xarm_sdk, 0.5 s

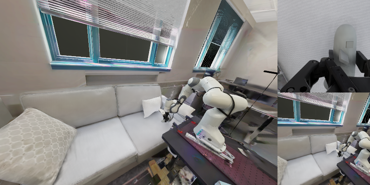R 446 -146 59, -13 -1 -99, 92 -37 -11, 46. Camera -106 819 946, 73 -53 -44, -53 -84 14
arm.set_servo_cartesian([445.9, -146.4, 59.3, -173.4, 3.0, 68.5])
arm.set_gripper_position(375)

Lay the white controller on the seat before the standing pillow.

arm.set_servo_cartesian([442.0, -136.1, 41.5, -172.9, 1.1, 69.0])
arm.set_gripper_position(41)
